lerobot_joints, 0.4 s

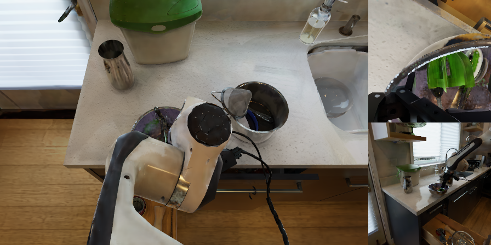R joints -6 11 4 -124 20 150 -47, 629 -2 50, 28 17 -94, -48 88 1, 87. Camera 377 -19 684, 46 -1 -89, -1 -100 0
{"j1.pos": -5.9, "j2.pos": 10.8, "j3.pos": 3.7, "j4.pos": -123.6, "j5.pos": 19.8, "j6.pos": 150.0, "j7.pos": -46.8, "grip.pos": 99}

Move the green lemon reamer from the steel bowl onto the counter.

{"j1.pos": -5.5, "j2.pos": 12.0, "j3.pos": 4.1, "j4.pos": -123.6, "j5.pos": 20.1, "j6.pos": 152.2, "j7.pos": -46.8, "grip.pos": 99}
